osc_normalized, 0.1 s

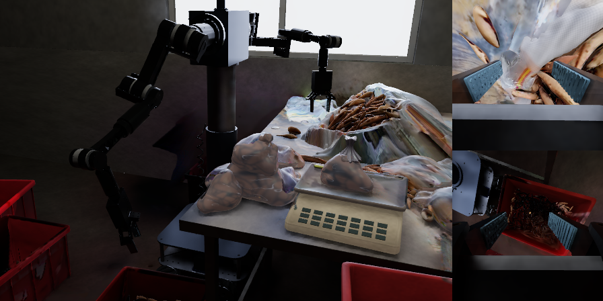R 17 -773 -128, 13 25 -96, 37 -91 -19, 68. L 495 243 132, 4 -12 -99, 85 53 -3, 79. Base. Camera 707 -1780 641, -31 89 -34, 94 34 0

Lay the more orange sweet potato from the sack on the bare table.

[0.000, 0.000, 0.000, 0.000, 0.000, 0.000, -0.66, 0.130, 0.024, 0.056, -0.032, -0.040, -0.063, -0.90, 0.000, 0.000, 0.000]
